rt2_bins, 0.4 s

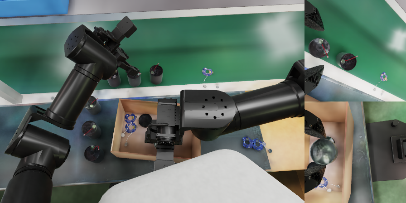R 276 -15 179, 0 0 -100, 13 99 0, 58. L 608 78 141, 24 -42 -87, -87 -50 0, 74. Camera 148 28 861, 38 -2 -93, -7 -100 0

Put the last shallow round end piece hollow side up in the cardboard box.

0 129 136 127 128 126 126 113 128 128 128 128 128 128 50
